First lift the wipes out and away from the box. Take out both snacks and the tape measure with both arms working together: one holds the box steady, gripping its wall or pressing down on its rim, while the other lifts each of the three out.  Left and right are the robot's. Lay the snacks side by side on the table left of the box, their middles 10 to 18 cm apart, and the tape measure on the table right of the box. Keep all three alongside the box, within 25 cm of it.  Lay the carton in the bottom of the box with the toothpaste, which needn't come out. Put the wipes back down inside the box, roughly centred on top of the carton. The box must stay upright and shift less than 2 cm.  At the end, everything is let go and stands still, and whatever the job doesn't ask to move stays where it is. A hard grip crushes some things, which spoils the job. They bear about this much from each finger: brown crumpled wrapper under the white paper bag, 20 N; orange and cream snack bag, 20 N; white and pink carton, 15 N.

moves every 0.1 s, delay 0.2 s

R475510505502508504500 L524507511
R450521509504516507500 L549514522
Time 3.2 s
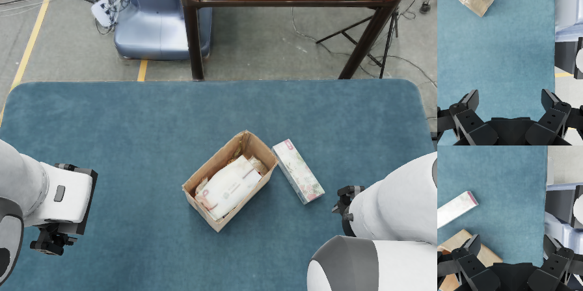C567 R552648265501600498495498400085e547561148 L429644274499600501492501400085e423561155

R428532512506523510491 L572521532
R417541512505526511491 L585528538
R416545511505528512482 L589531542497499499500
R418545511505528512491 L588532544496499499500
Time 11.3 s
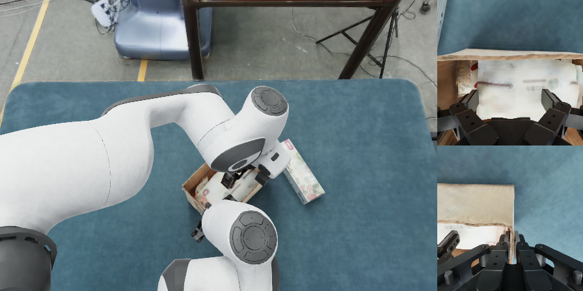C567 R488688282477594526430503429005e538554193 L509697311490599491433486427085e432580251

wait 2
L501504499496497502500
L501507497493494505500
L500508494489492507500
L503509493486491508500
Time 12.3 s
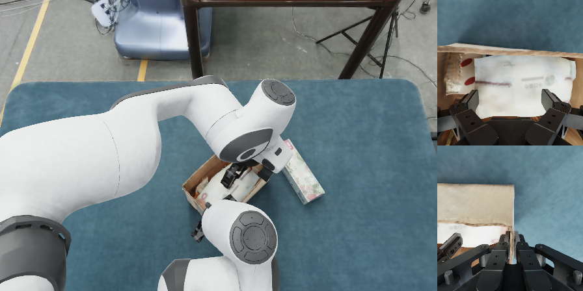C567 R488688282477594526430503429005e538554193 L507697309480596480440472425085e434585254

L498491484484492507500
L498489483485492507500
L498487484486493507500
L499486484486495506500
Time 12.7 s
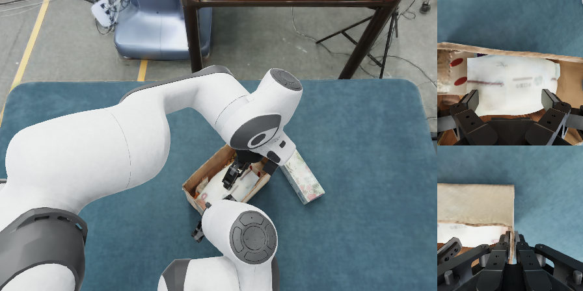C567 R488688282477594526430503429005e538554193 L504693306473591467447458426085e437588256

L500485485486496505500
L502484486486496505500
L505487491488496503500
L508489494489497502500
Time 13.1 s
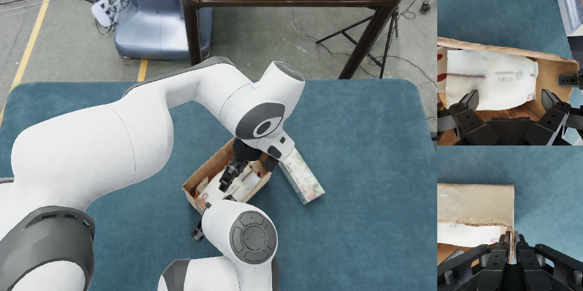C567 R488688282477594526430503429005e538554193 L501689303467585459452448429085e439590257

L510492497490497501487
L512493499489498501487
L513495500490498501471
L514496501490498501483
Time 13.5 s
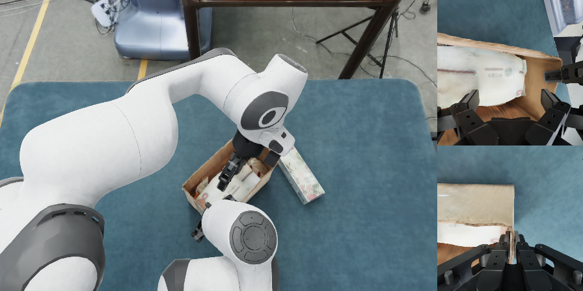C567 R488688282477594526430503429005e538554193 L500686303463581454456441432073e442593258

L514497501490498500474
L514497502490499500488
L514497502490499499478
L514497502491499499487
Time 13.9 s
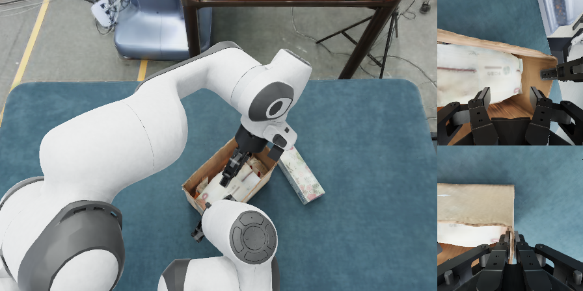C567 R488688282477594526430503429005e538554193 L501685304461577450459436435045e446598260

L513498501492499498460
L512499499494499497467
L510499498495500497470
L509498497495500497484
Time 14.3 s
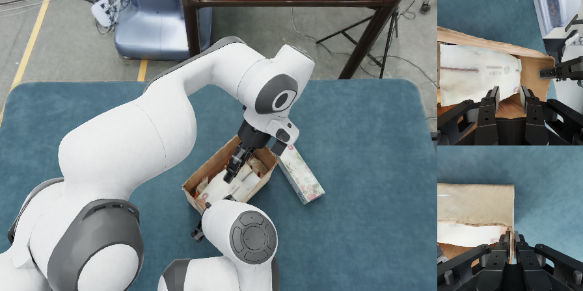C567 R488688282477594526430503429005e538554193 L502685306460574447461433437016e449602261

L508497496495500497500
L508497496495500497500
L508499497496500497500
L506500498497500498499
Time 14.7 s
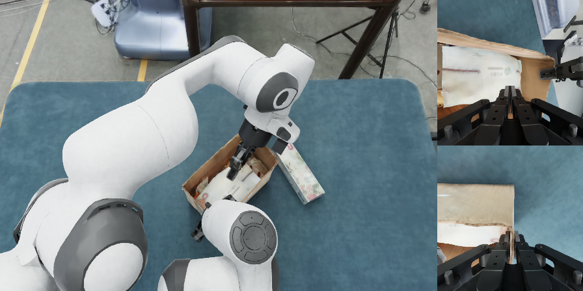C567 R488688282477594526430503429005e538554193 L503684305461574445460432438002e450604261

L503501498
hold
hold
hold
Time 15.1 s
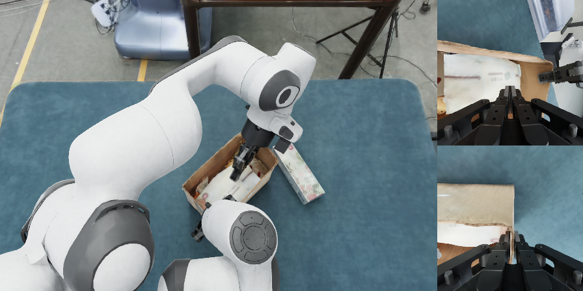C567 R488688282477594526430503429005e538554193 L505684305462573443459432440002e452605261

L498498500
L499498500
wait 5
L500500502506502496499
L502500504512504491499
L503500505517506487518
L499499503521508486518
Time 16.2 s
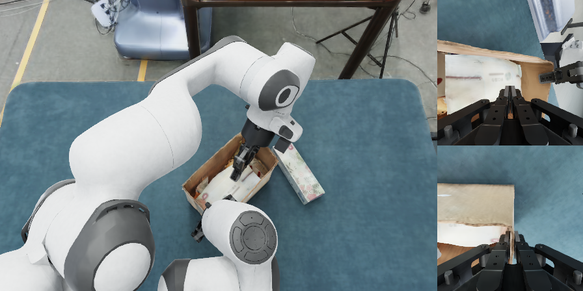C567 R488688282477594526430503429005e538554193 L506685306464576445456435438002e449602261

L495498501522509487536
L492500500523510488525
L491503499523510489538
L491506499523510490528
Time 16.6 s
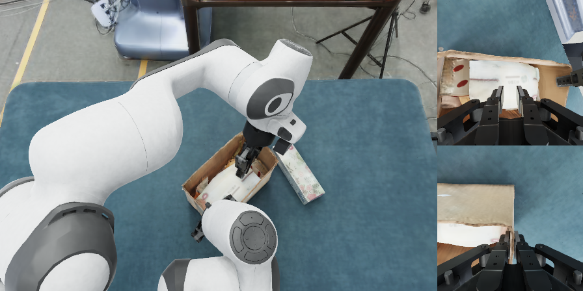C567 R488688282477594526430503429005e538554193 L510684309478589461444455430029e441591257

L493512500522510490533
L494518502521510489522
L495525502517509492528
L496530501513508495519
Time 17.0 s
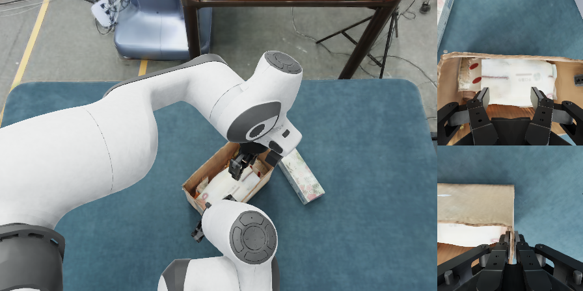C567 R488688282477594526430503429005e538554193 L511686311488597480436477427067e434581251

L497529499508506498512
L500527499505504500500
L501524500503502502500
L503524501502500503500
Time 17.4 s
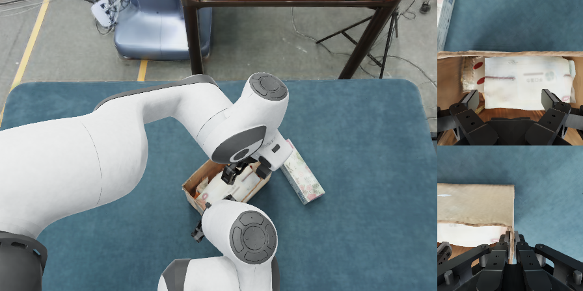C567 R488688282477594526430503429005e538554193 L509693310491599487432485428085e431579250

L505524501500498504500
L506523501498496505500
L507517502499496505500
L507512504500497504500
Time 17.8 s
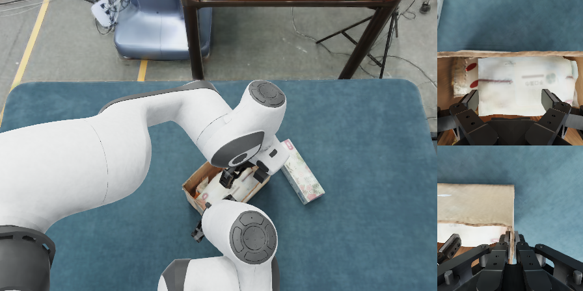C567 R488688282477594526430503429005e538554193 L508697309489598485433481428085e432581251

L506509503501499503500
L504508503
L503507503
L503507503
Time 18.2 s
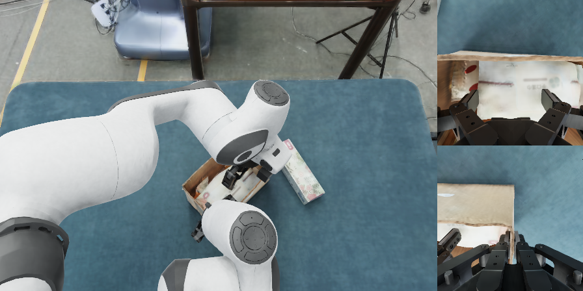C567 R488688282477594526430503429005e538554193 L509699309488598483435479427085e433583253

L503507503
L503506502
L503505502
L503504502
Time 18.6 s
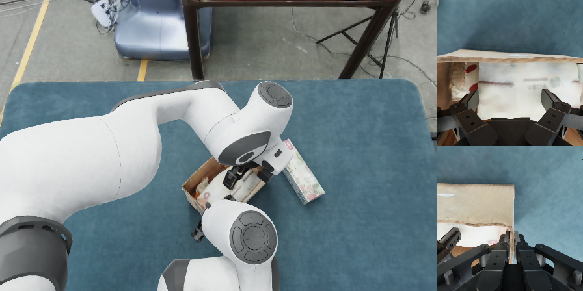C567 R488688282477594526430503429005e538554193 L509699310485598484435478427085e434584253

L502504502
L501503501
L501503501
L501503501
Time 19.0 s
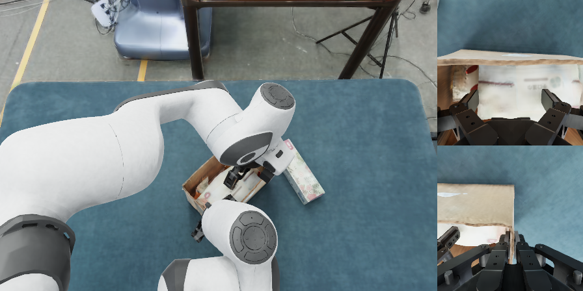C567 R488688282477594526430503429005e538554193 L510700310485598484435478427085e434584254

L501503501
L501503501
L501502501
L501502501
L501502501
L501502501
L501502501
L501502501
L501499501
L502496502501500498500
L502493502
L502491502
L502492501
L501492501
L501494499
L501496498499499500500
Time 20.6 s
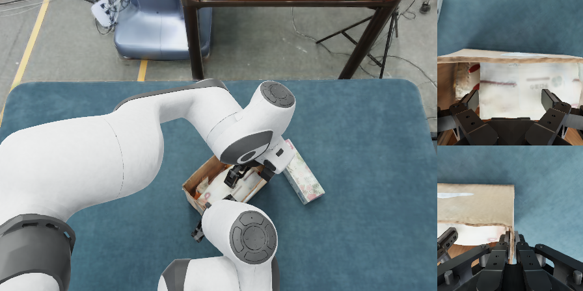C567 R488688282477594526430503429005e538554193 L510699311486598485436479426085e434584254

L501498497497498501500
L500500497496497503500
L500501496494497504500
L500502495493496505500
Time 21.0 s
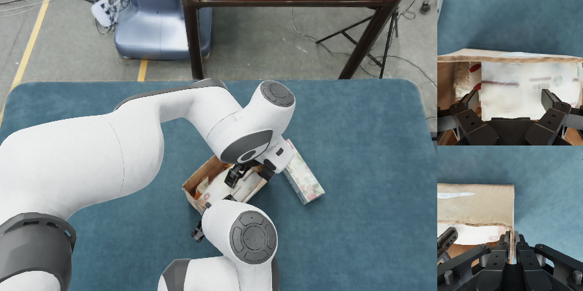C567 R488688282477594526430503429005e538554193 L510700311485597483437478426085e435585255

L502501496494497503500
L503500497496498501500
L504499498497498499500
L504499498498498498500
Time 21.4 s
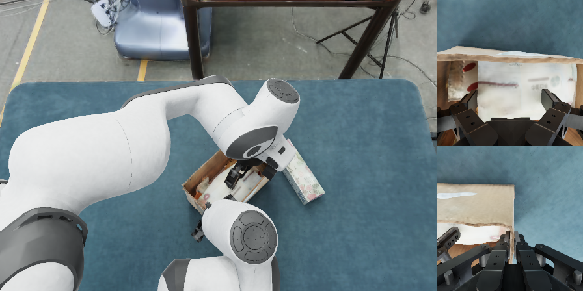C567 R489688283477594526429503429005e538554193 L509701310480596479439471426085e436588256

L504499498498498498500
L504499498498498498500
L504498498498498498500
L504498498498498498500
L504498498498498498500
L504498498498498498500
L504498498498498498500
L504498498498498498500
L504498498498498498500
L502499495496498500500
L499499492494497501500
L498496490491496503500
L497493487489494505500
L497487485488494505500
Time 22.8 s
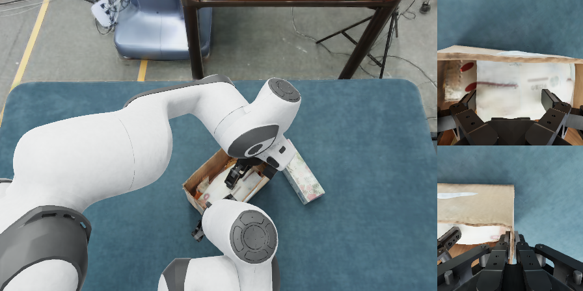C567 R489688283477594526429503429005e538554193 L508701310478595477441468426085e437589257

L498480484489494504500
L498474483489494503500
L497469483489494503500
L495467482489495504500
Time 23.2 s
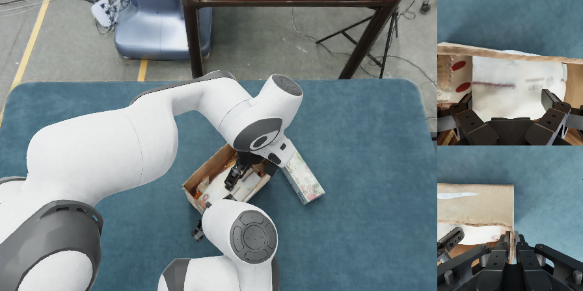C567 R489688283477594526430503429005e538554193 L507700308473591469446459426085e439592258

L494467481488496505500
L492468479487497505500
L491469478486498506500
L494473482487498504500
